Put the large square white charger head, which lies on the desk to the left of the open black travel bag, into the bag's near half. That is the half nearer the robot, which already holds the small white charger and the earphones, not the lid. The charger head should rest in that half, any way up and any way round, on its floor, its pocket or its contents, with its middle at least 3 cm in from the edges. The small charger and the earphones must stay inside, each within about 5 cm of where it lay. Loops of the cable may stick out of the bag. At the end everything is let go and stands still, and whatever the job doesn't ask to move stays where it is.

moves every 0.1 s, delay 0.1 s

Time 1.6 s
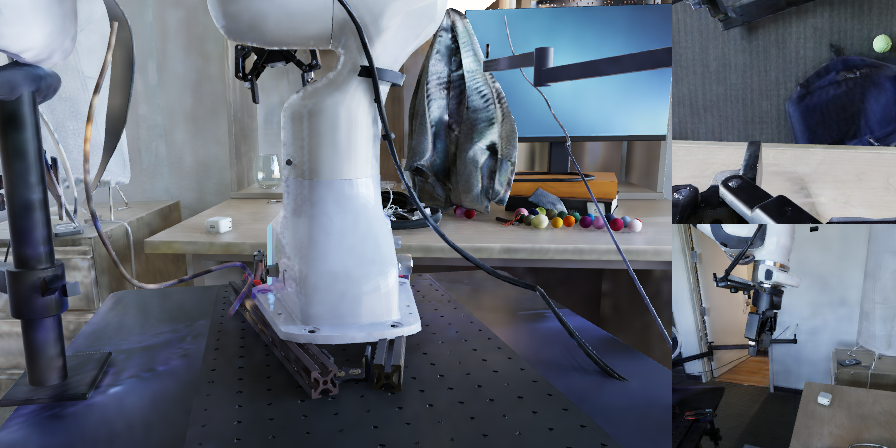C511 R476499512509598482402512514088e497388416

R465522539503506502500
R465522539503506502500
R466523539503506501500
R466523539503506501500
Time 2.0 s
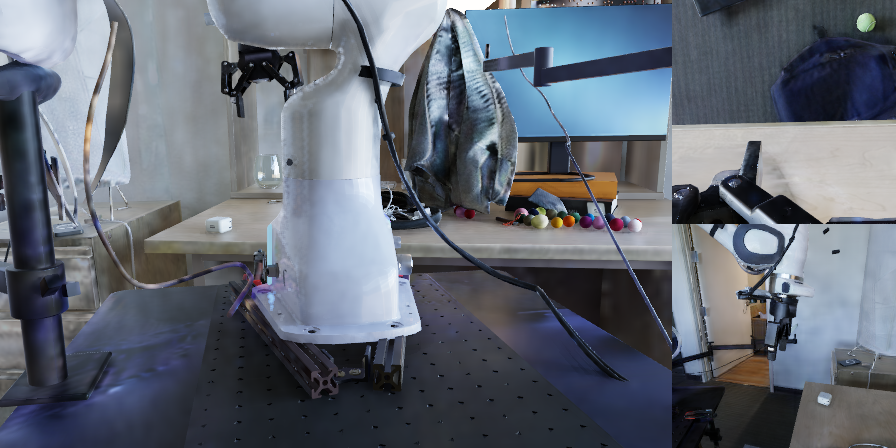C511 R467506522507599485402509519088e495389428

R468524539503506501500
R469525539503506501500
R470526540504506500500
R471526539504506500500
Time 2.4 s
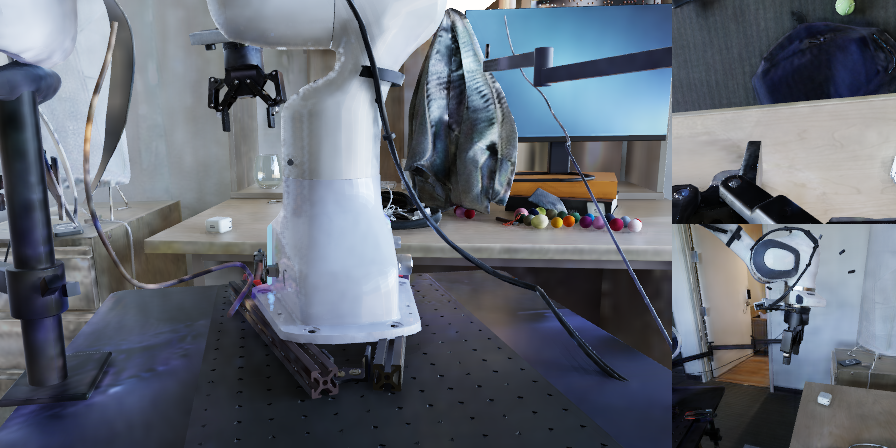C511 R458513532504599488403507524088e493392439

R471527539504505500500
R471528538504505500500
R471529538504505500500
R471531537504505500500
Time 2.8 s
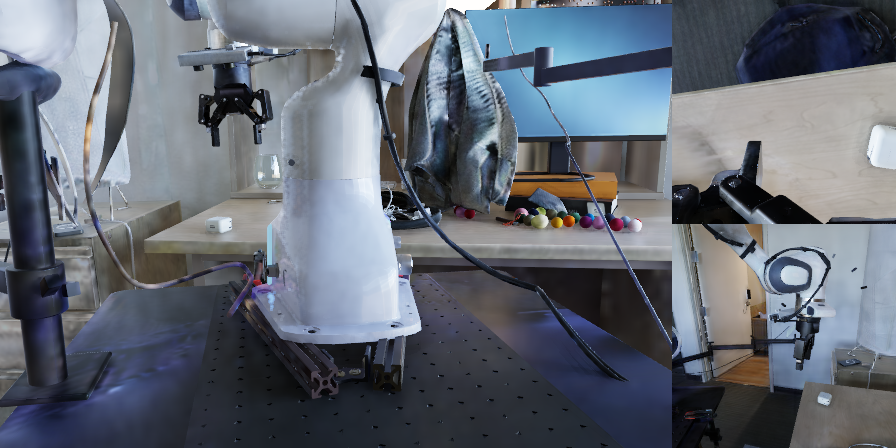C511 R450521541502600491404505529088e490397451

R472532537504506500500
R473533537504506500500
R474534536504506500500
R477533534504505500500
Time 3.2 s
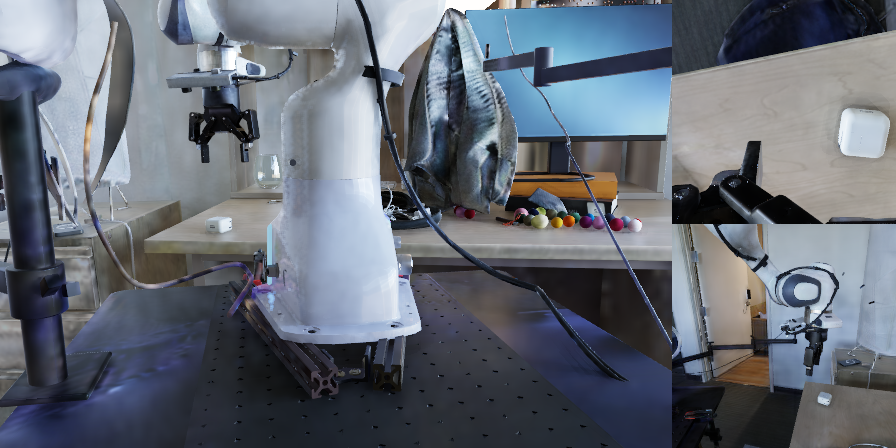C511 R442530550501600494406503533088e487403461

R481530531504504500500
R485525527504504499500
R490517521503503499500
R492513518503503499500
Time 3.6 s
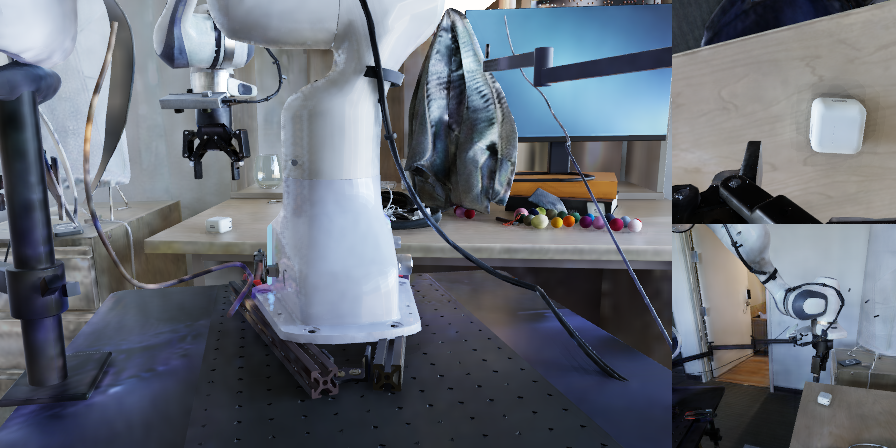C511 R437538556499600496407501536088e484409468

R493511516503503499500
R494510514503503499500
R495510513503502499500
R496509512502502499500
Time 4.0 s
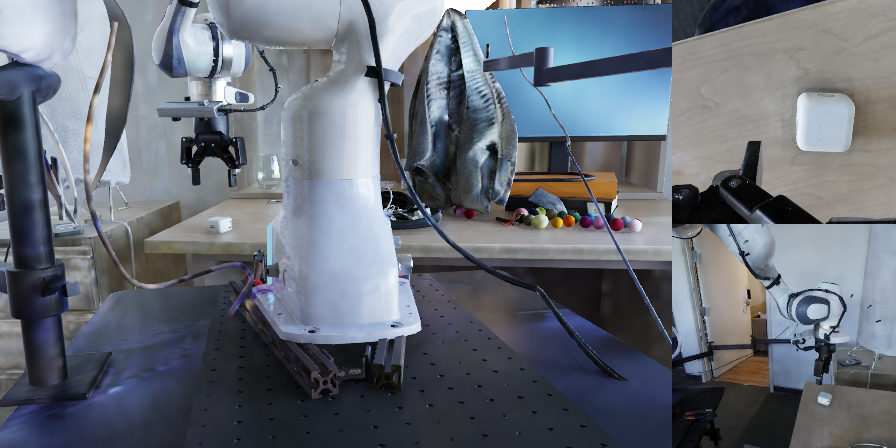C511 R434542559499600498408500538088e482413472

R496509512502502498500
R496509512502502498500
R496508511503502498500
R497506509503502499500
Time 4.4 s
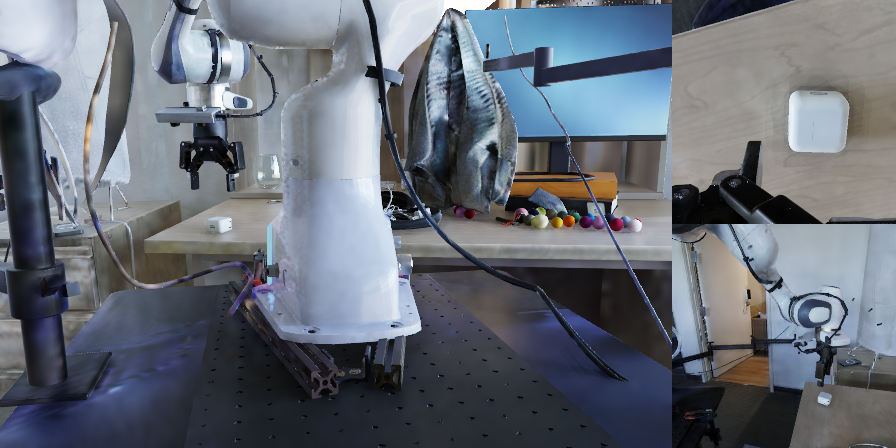C511 R433545560499600498408500539088e481415473

R499504508
R500502507
R501500506
R501500506
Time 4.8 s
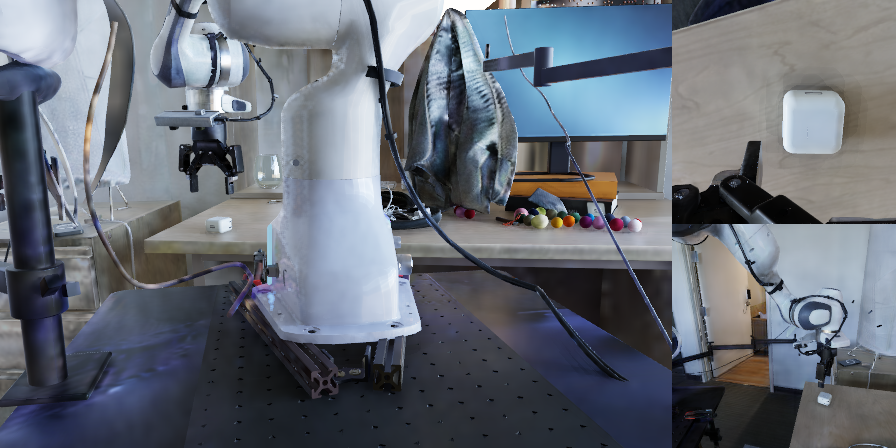C511 R433546561499600499408499539088e481416474

R501500506
R500500505
R500500503
hold
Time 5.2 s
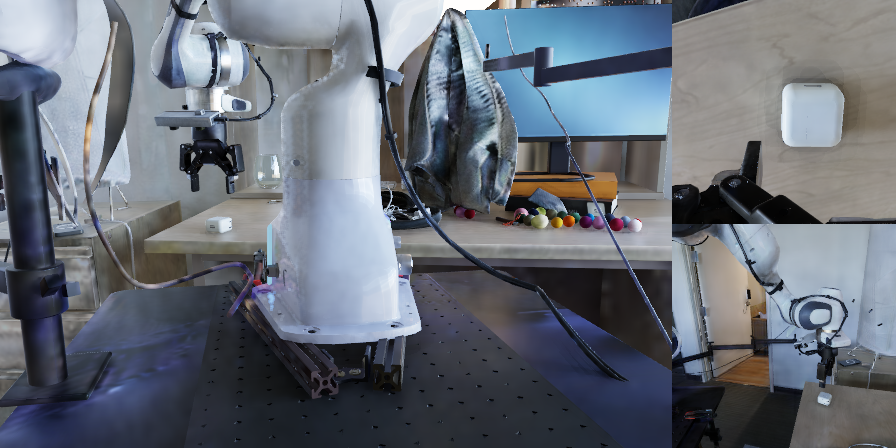C511 R433546562499600500408499540088e480416474

hold
hold
hold
R503509499506500497500
R506518498512500494500
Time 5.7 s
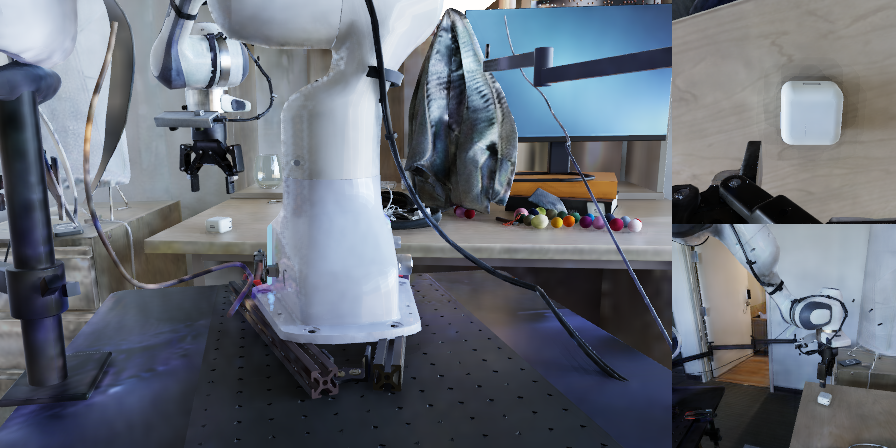C511 R433546563500600501409500540088e479417474

R506527495516500492500
R505529490516500492500
R504524489514500494500
R504519491512500496500
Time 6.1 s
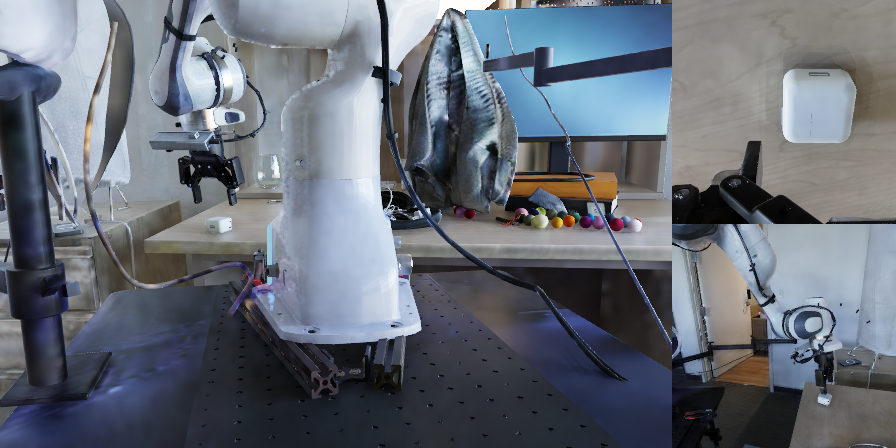C511 R434554564508598518408501540088e474418473

R505513493510500497500
R506510495508501497500
R506509495506501497500
R505507495504501498500
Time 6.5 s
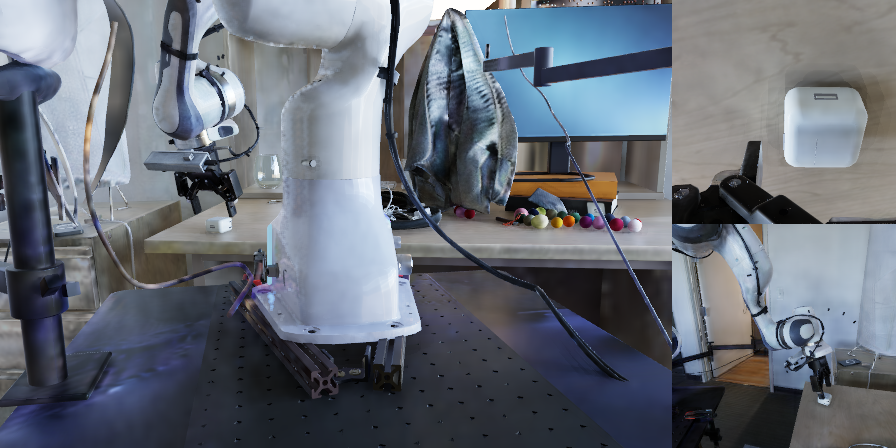C511 R434558564512595528408500540088e468419471

R504508495
R505509495
R505509495
R505507495500500500460
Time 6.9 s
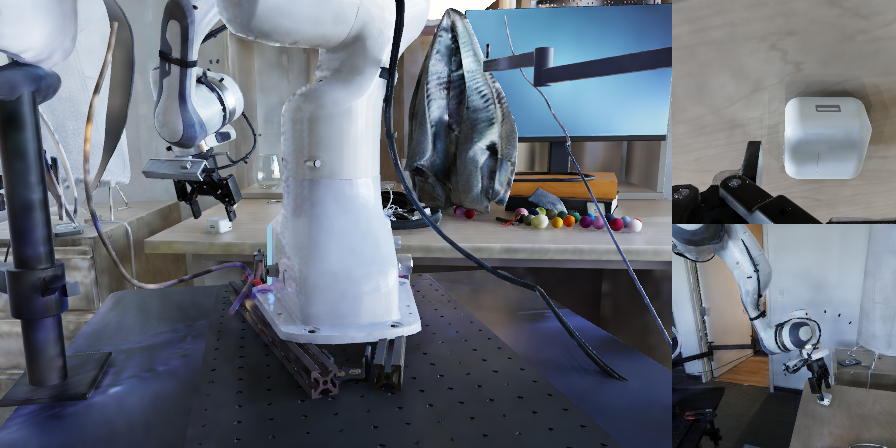C511 R434561563514594531409500541088e464421470

R504504496500500500460
R504502496500500500460
R503501496500500500460
R503501496499500500460
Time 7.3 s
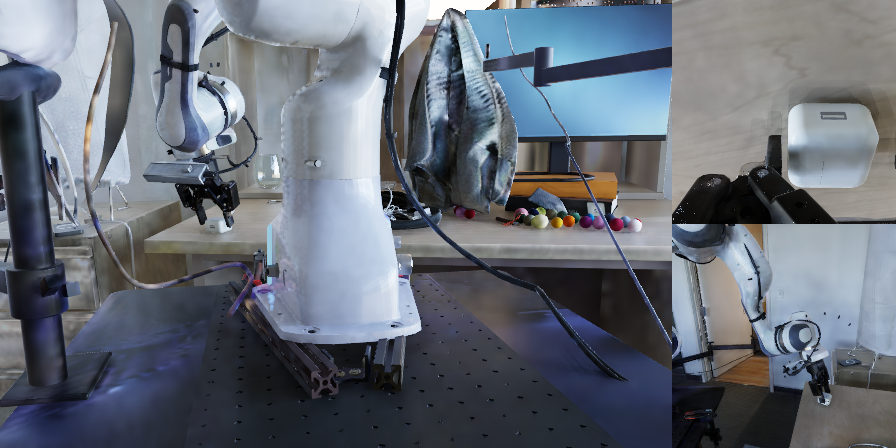C511 R434562563514594532409500540063e463421470

R503501495499500500460
R503501495499500500460
R503501495499500500460
R503501495499500500460
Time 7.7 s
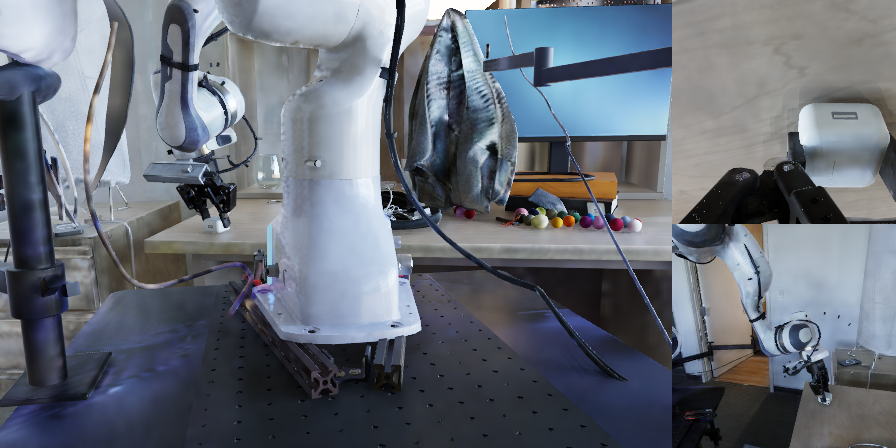C511 R434562564514594532408500540046e463421470

R503501495499500500460
R503501495
R503501496
R502501497
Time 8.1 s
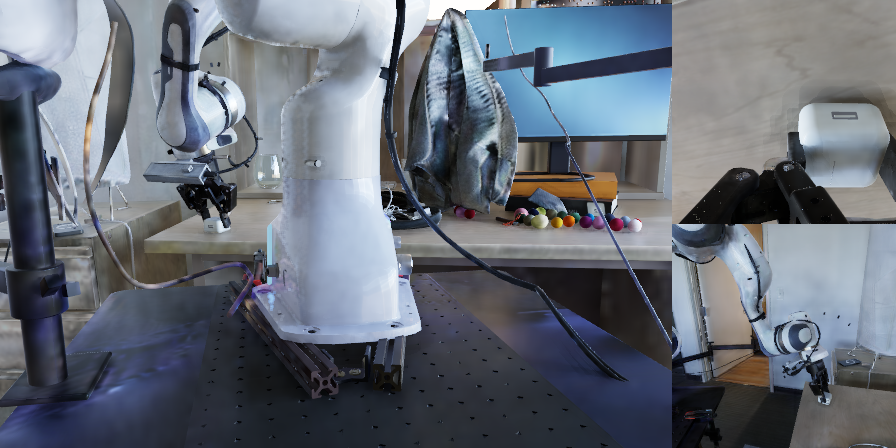C511 R435562563514594532408500540046e463421470

R502501498
R501501499
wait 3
R502490499
R502480500
R508463501
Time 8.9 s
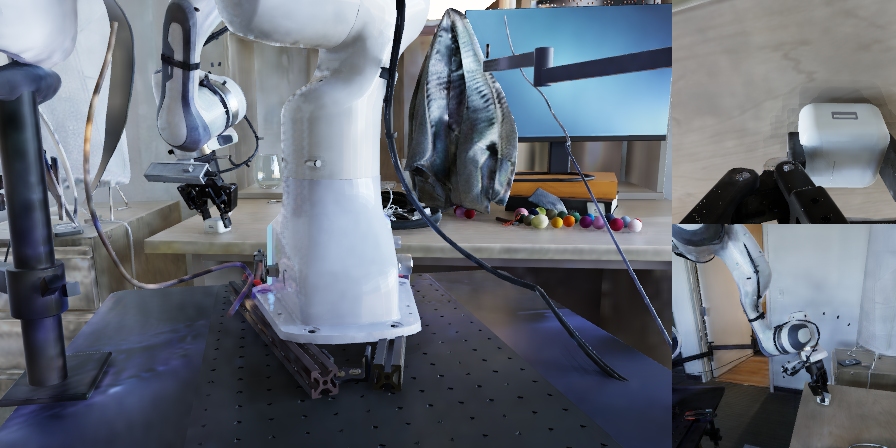C511 R435562562514594531409500541046e464420470

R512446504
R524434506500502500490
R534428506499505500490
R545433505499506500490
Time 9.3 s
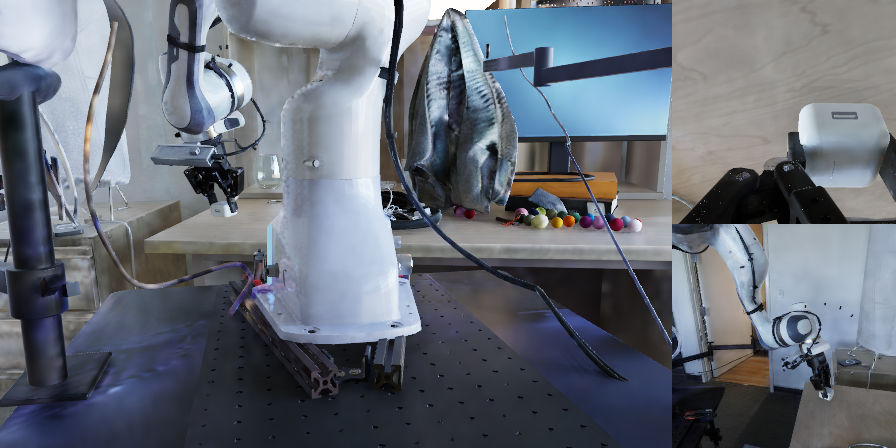C511 R440551564514594532409499542046e469414467

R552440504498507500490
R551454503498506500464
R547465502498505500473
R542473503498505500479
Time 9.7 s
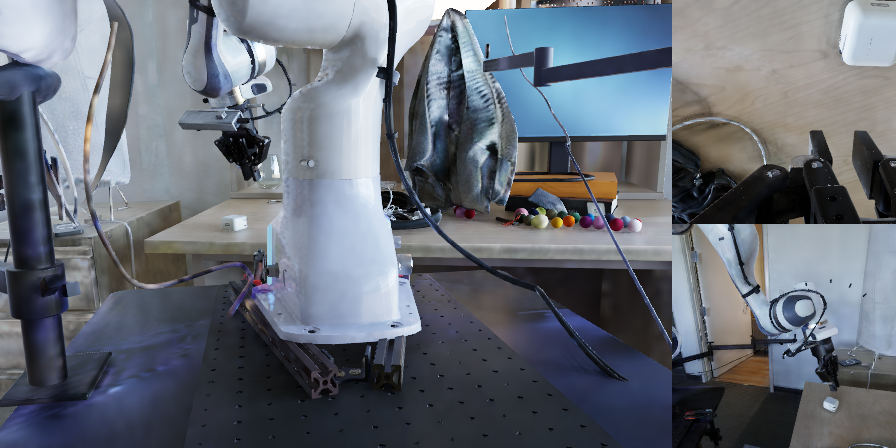C511 R456536567517593532413499549017e478405461

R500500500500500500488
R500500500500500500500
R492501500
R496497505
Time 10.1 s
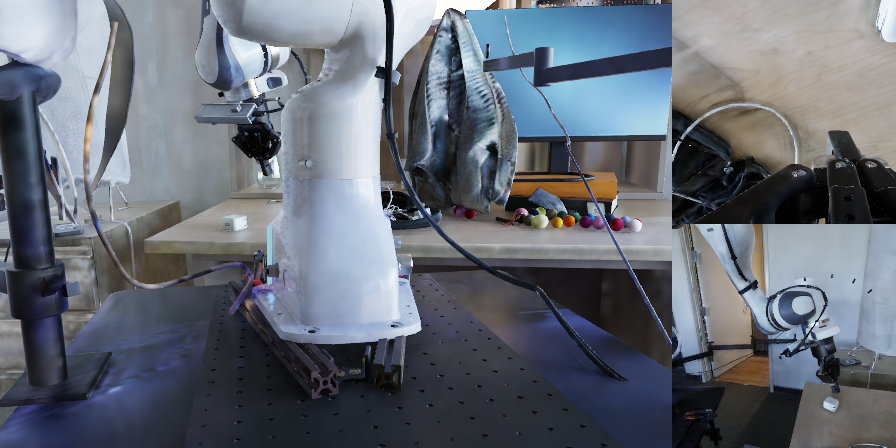C511 R463534566517594530414500551000e482403459

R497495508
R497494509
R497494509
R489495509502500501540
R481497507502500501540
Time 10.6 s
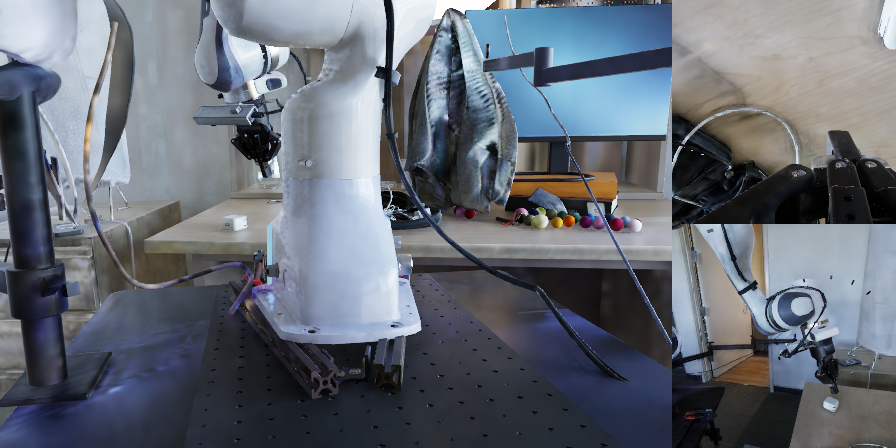C511 R463535565518594530414500551000e481403459

R470501505501500500540
R462505504501500500540
R459511504500501500540
R461515504500501499540
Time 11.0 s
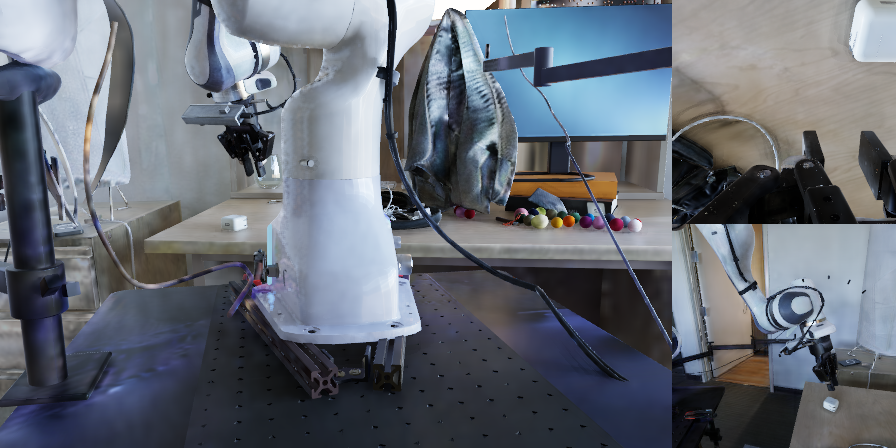C511 R457534565516594531413498550029e480403459

R472513505500501499540
R477515506499502499540
R481514507499502498534
R482513507499502499525
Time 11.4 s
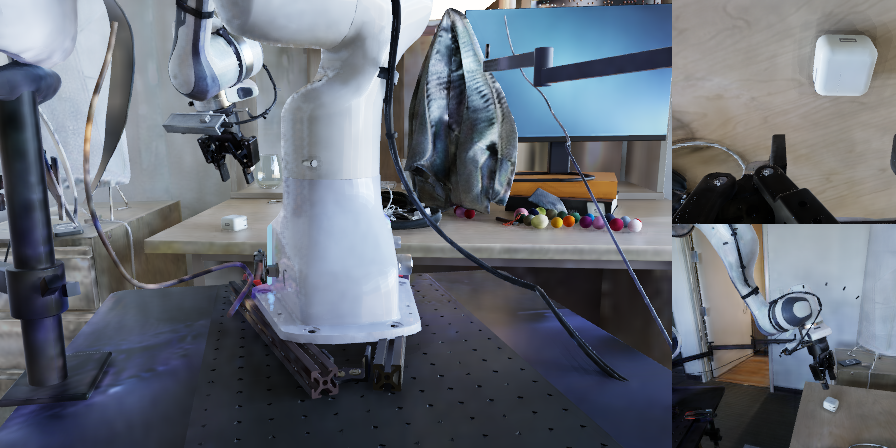C511 R447539564515594532413498549067e475407461

R483512506500502499517
R487508505500501499508
R488507505
R490507506
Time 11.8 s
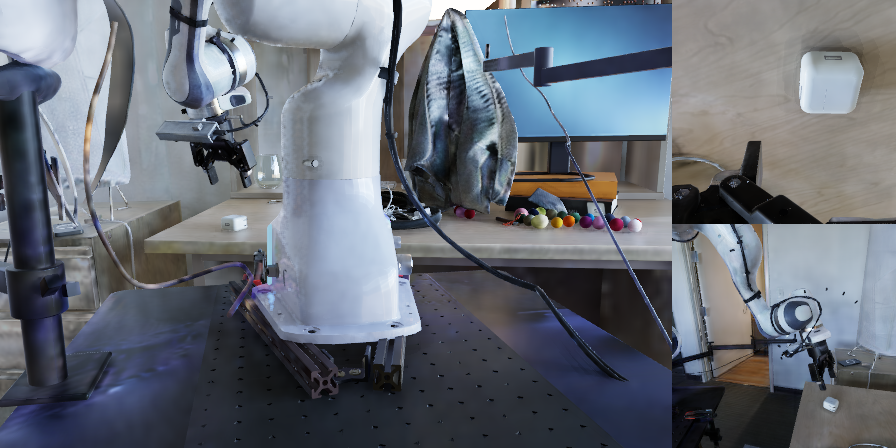C511 R443542564516594531413498549088e472409463

R490507506
R490508506
R489509506
R489508506
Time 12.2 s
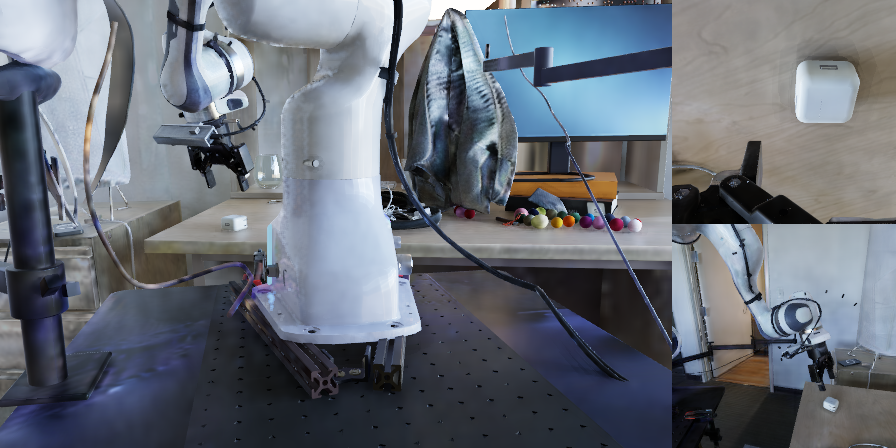C511 R442544564516594531413498549088e471410463

R491506507
R492503507
R494501507
R494500507
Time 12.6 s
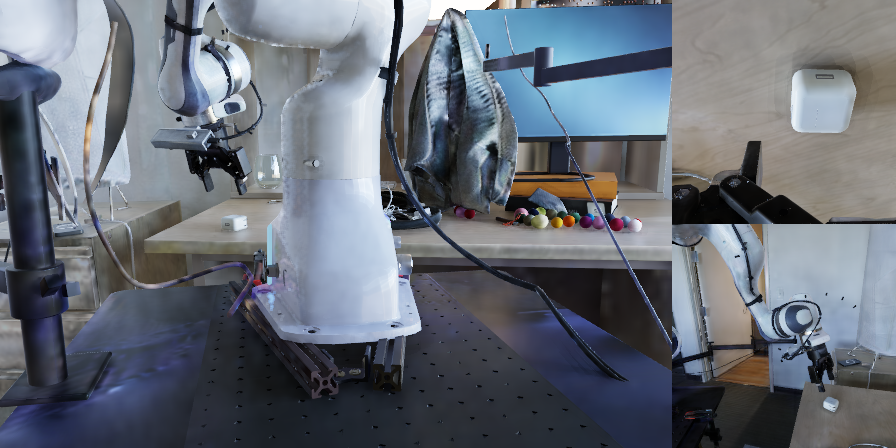C511 R441546564516594531413499550088e470411464

R494500507
R495501505
R497502503
R499502501
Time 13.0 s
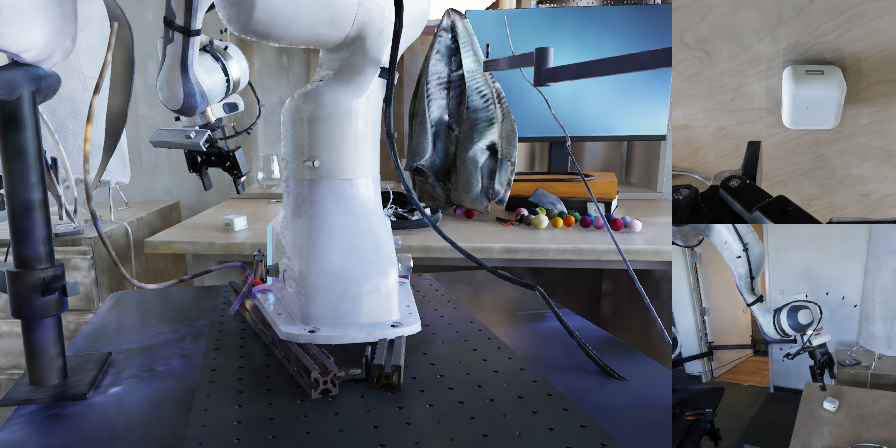C511 R440546565516594532413498550088e470412465

hold
hold
R501498499
R501498499
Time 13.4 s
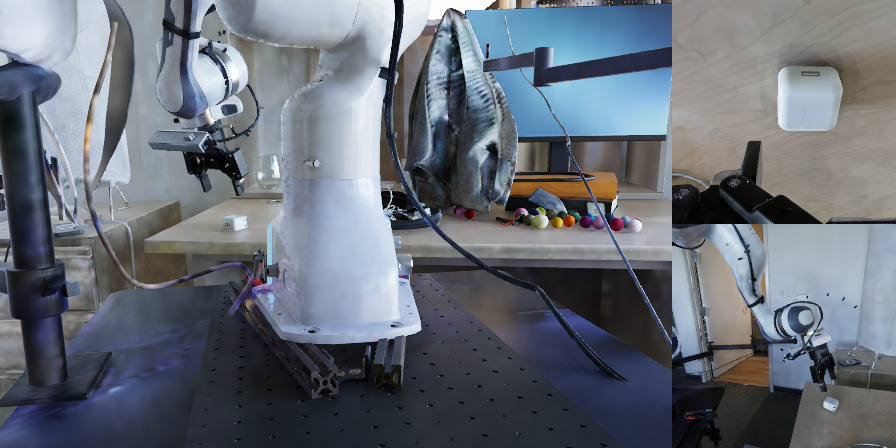C511 R439546566516593532413498550088e469413465

R502498499
R502499498
R501499498
R501499499
R501498499
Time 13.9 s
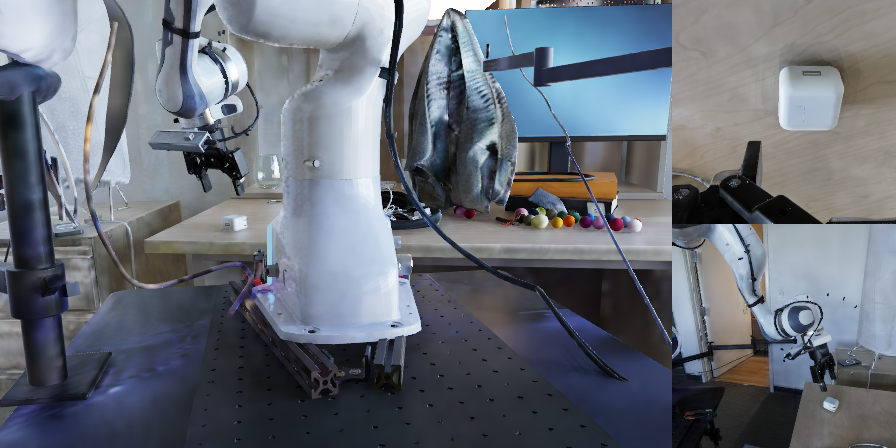C511 R439546566517593532413498550088e469413465

R501498499
R501498499
hold
hold
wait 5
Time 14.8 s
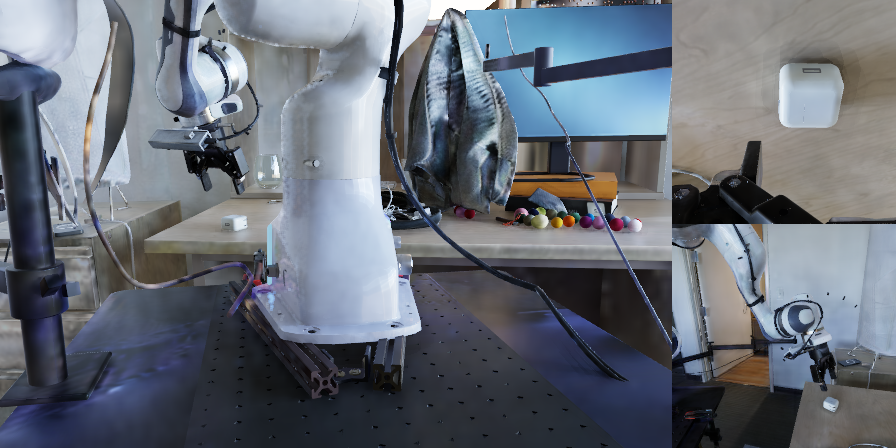C511 R439546566517593532413498550088e469412465

hold
R505510500499501499500
R510518502498501499500
R510527504498502499500
R509532506
R505533507499501500500
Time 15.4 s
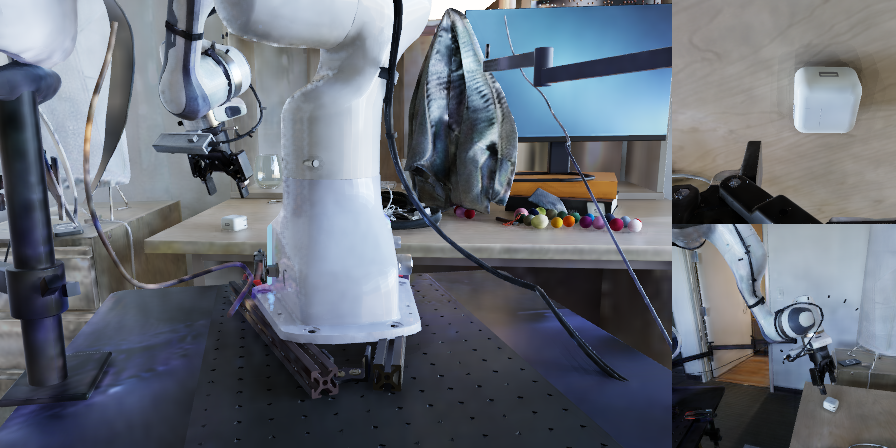C511 R442548565518594530414500551088e470413466

R499530509
R495526511
R493522512
R493519512502500502500
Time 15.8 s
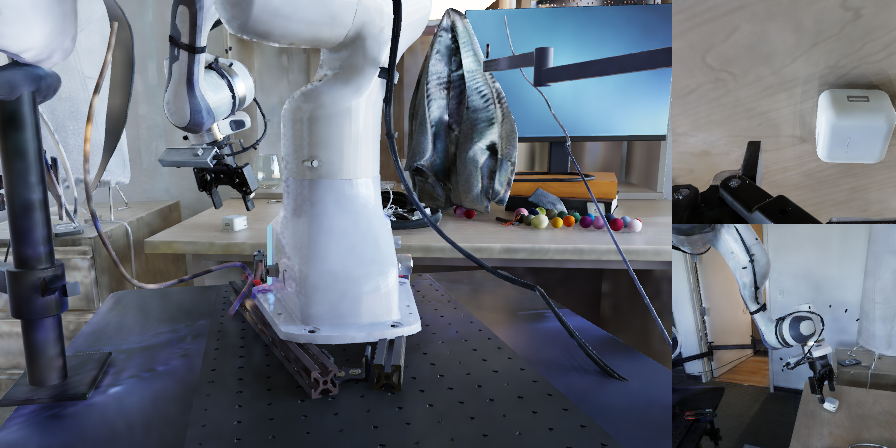C511 R445555564520594527415503552088e468416469

R494517513502500502500
R494516513502500503500
R494516512502500503500
R494516512502500503500
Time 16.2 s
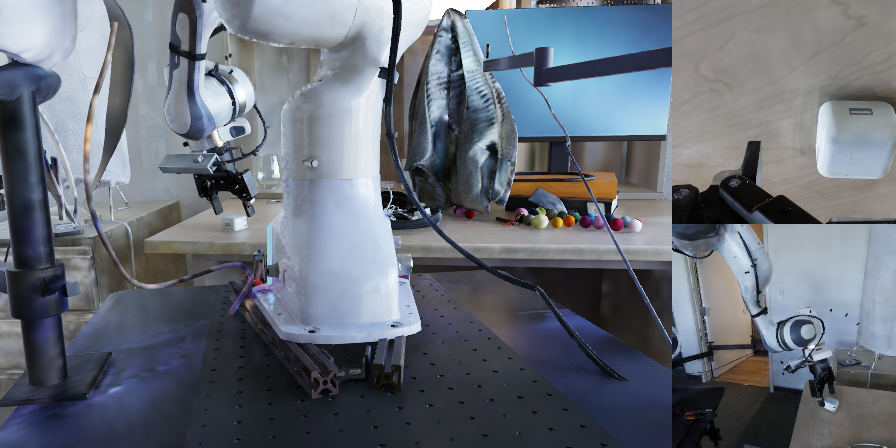C511 R445559564521594526415504552088e467419470

R493514511502500503460
R493512511503500503460
R493510510503500503460
R493509510503499502460
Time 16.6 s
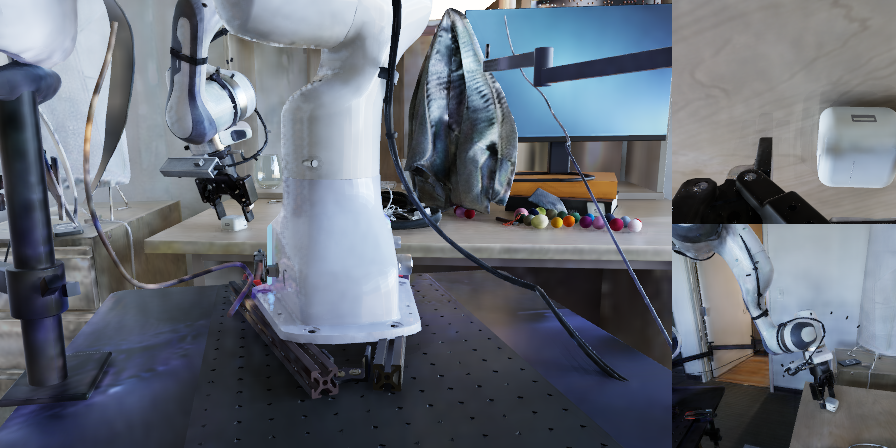C511 R445560565520594526415503553072e467420471

R494508510502499502460
R494507510502499502460
R496507509502500501460
R498507507501500501460
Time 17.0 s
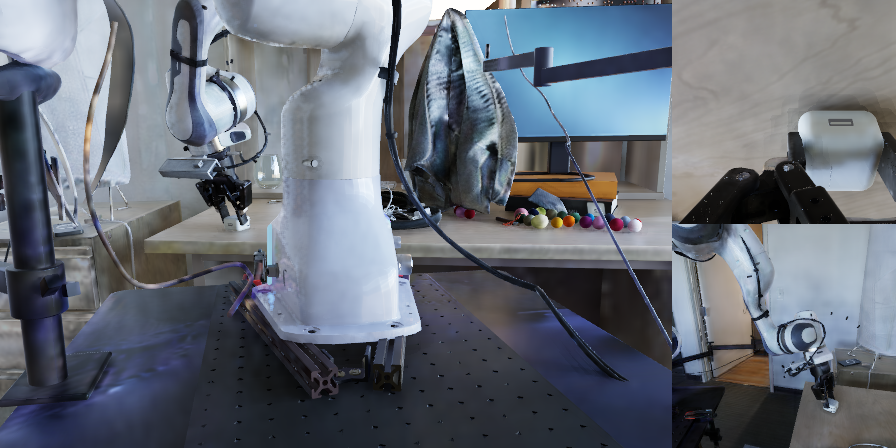C511 R444561566519594528415502552046e467421472

R499507504501500500460
R499507502500500500460
R500507500
R500507499
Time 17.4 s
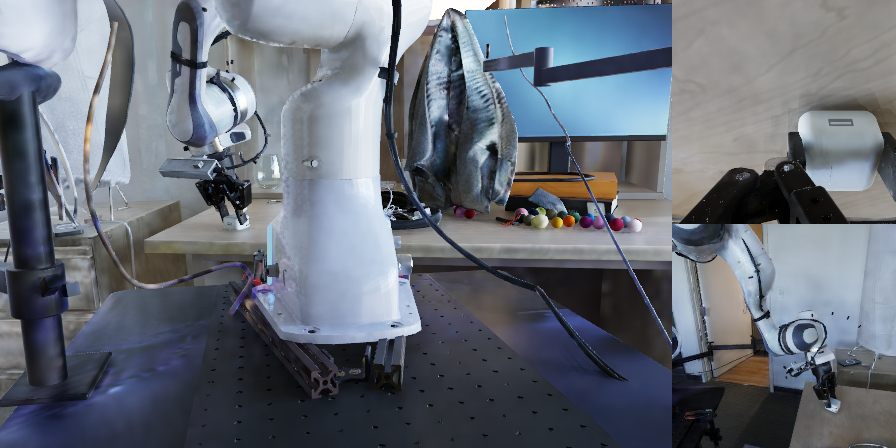C511 R443561567518594529415501552046e467421472

R500507499
R500507499
R500507499
R500507498
R500507498
R500507498
R501507498
R500507498
R500507498
R501507498
R500506498500500500514
R500505498500500500514
R502505500500500500514
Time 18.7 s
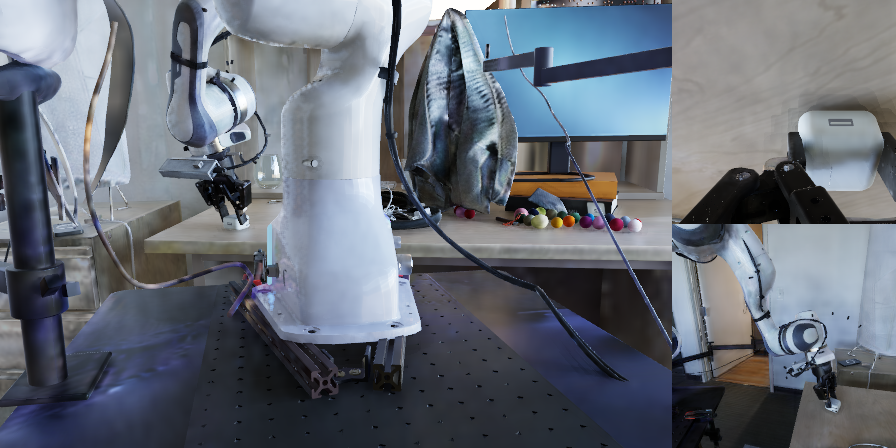C511 R443561568518594529415501552048e466422472

R503504502500500500509
R503500505
R503497507
R503496505
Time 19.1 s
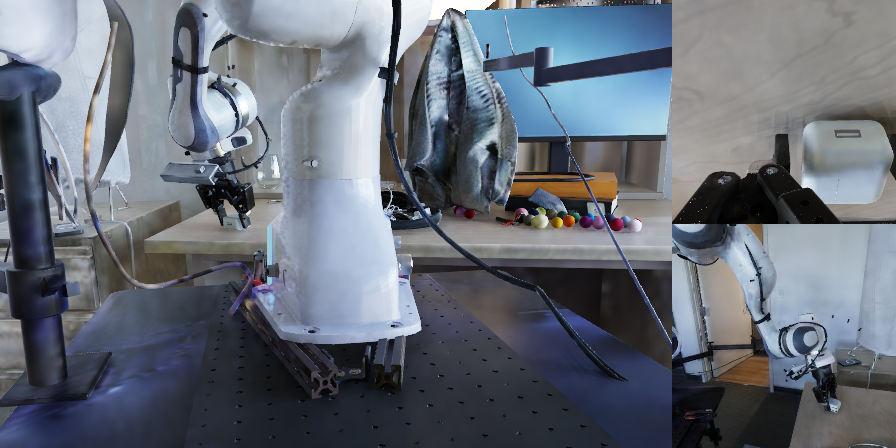C511 R444563568518594529414501552060e466423473

R502496504
R501496502
R501496501
R501496501
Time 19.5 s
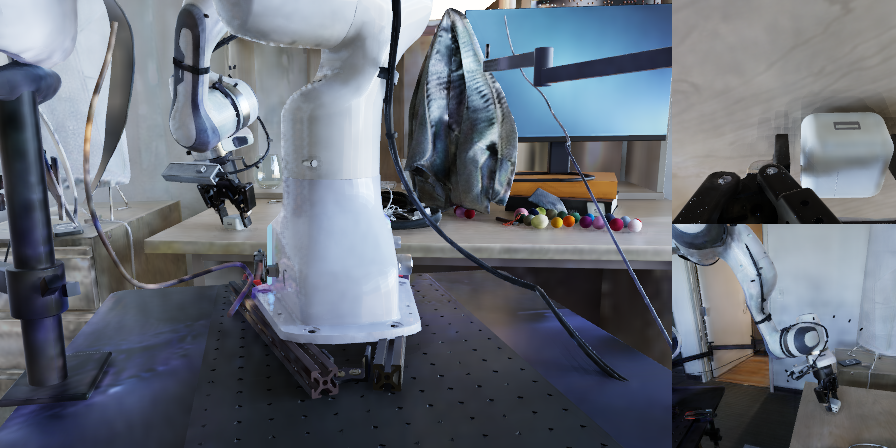C511 R444563569518594529415501552060e466423473

R501496500
R501497500
R501497500
R501497499
R500497499
R500498499
R500498499
R500498498
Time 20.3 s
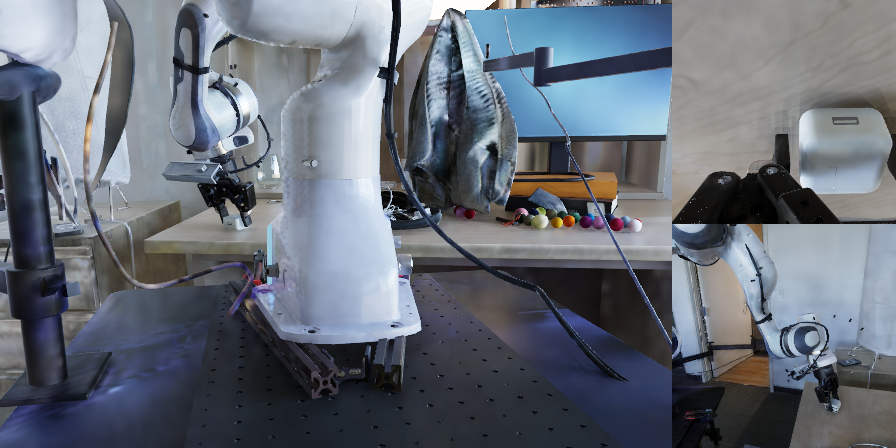C511 R444563569518594529415500552060e466423473

R500498498
R501498498
R501499498
R501499498
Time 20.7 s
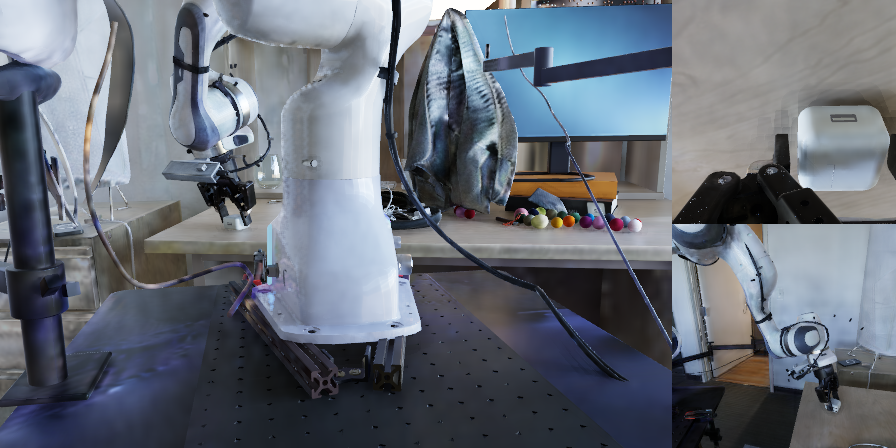C511 R444562569518594529414500552060e466423473

R501500497
R501500497
R501500497
R501500498
R501500498
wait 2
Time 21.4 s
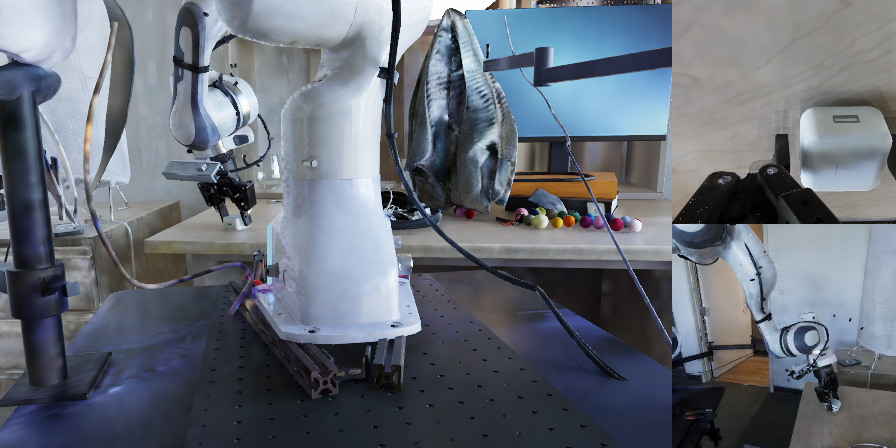C511 R444562569518594529414500552060e466423473

hold
hold
hold
R500500500500500500460
R500500500500500500460
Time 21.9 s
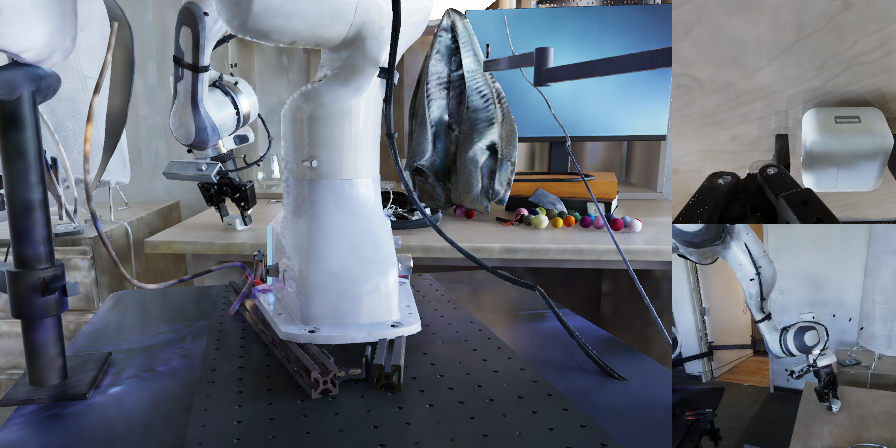C511 R445562569518594529414500552059e466423473

R500500500500500500460
R500500500500500500460
R500500500500500500460
R500500500500500500460
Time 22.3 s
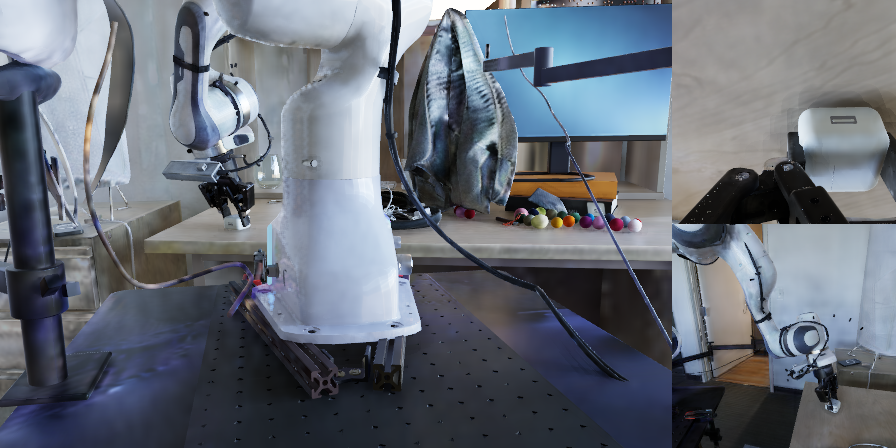C511 R445562569518594529414500552046e467422473

R500500500500500500460
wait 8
R500490500
R501479501
R507463501
R514449501499501500490
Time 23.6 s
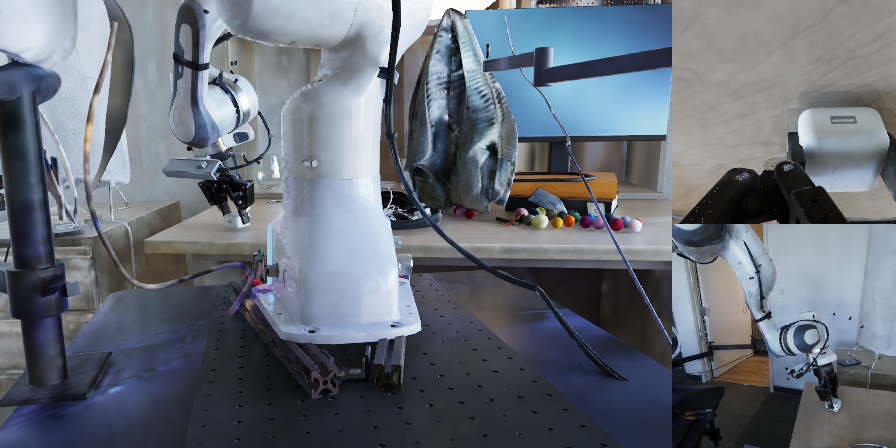C511 R444561569518594529414500552046e467422473

R527442501499503500490
R538439501499505500490
R550446501499505500490
R556454501499505501490
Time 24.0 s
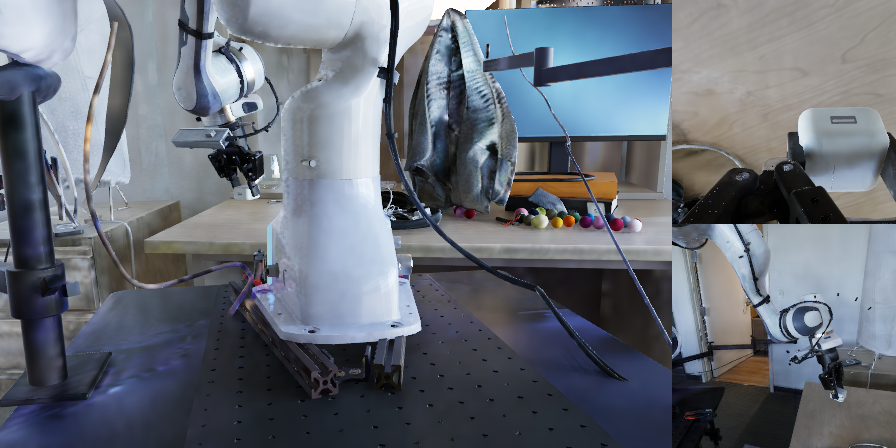C511 R452544572520594529416501555046e473412467

R556466501499505501490
R552476501499505501490
R546482501499504500490
R544486503499504500490
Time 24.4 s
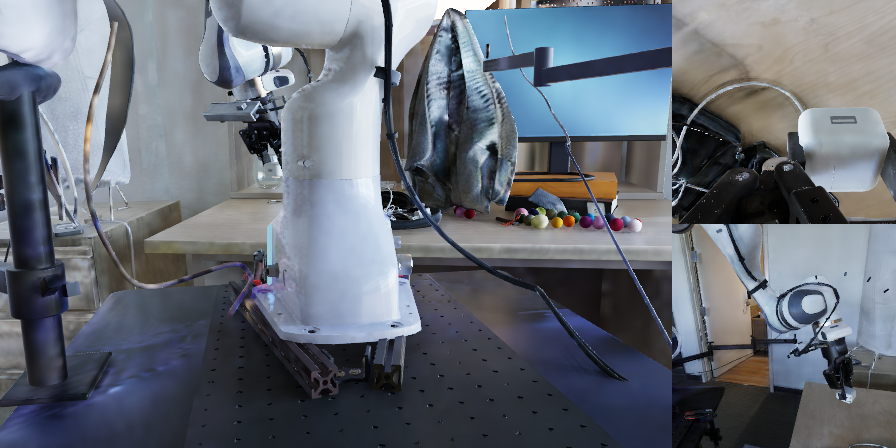C511 R469533573521594527419500559046e482405463

R544488504500503500490
R545489506500503500490
R546490506500504500490
R546492507501504500490
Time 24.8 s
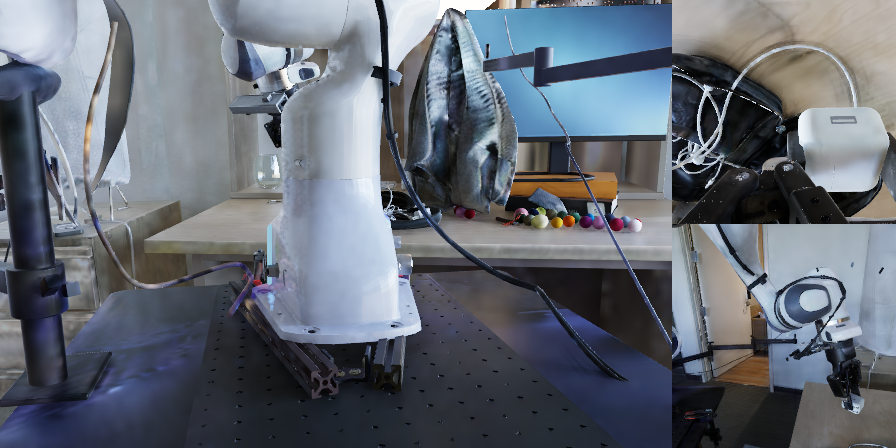C511 R483530573522594526422501562046e487403461

R546493508501504500490
R546495508501503500490
R546496509501503501490
R546497510501503501490
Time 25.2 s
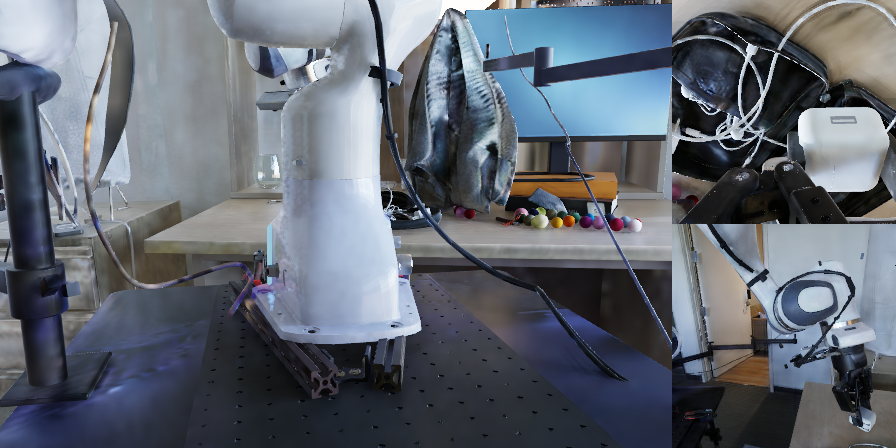C511 R498528574524594524425502566046e491403461

R546499512502503501490
R546500514503503501490
R545502516503503500490
R545506518503503500490
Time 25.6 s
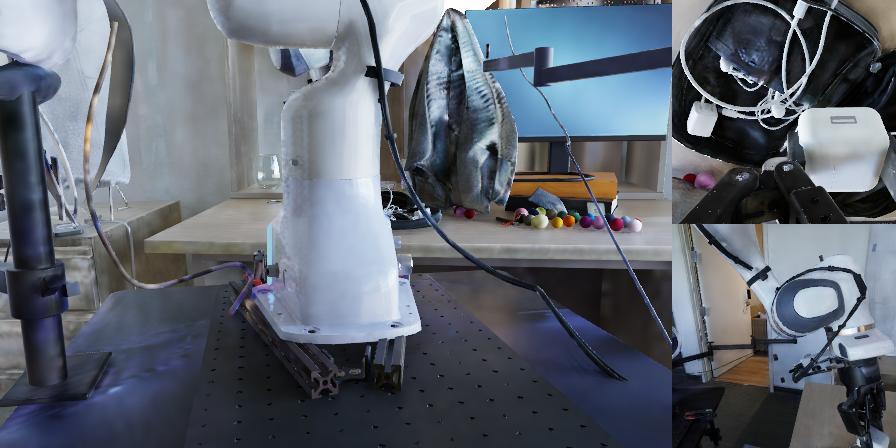C511 R510528574524595522427503569046e494403462

R546510520503503500490
R546514522503502500490
R545520523503502500490
R541523523503502499490
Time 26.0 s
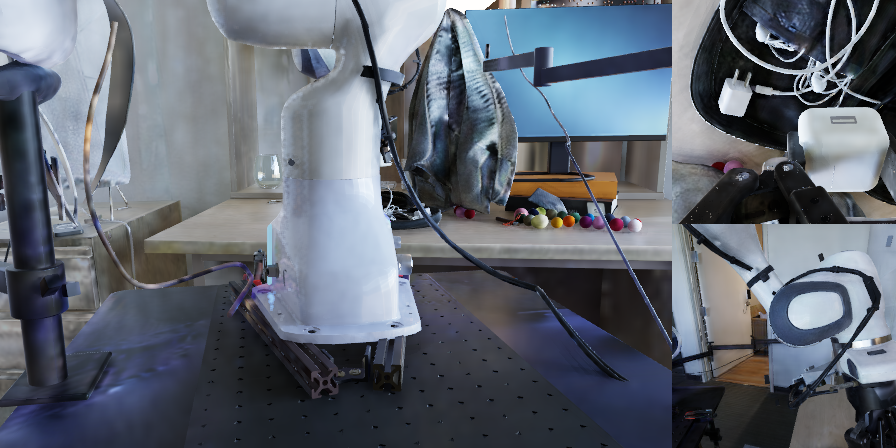C511 R524529574524595521430502572046e498404464

R534524523503502499490
R528522523503502499490
R519516522503501499490
R515515521503500499490
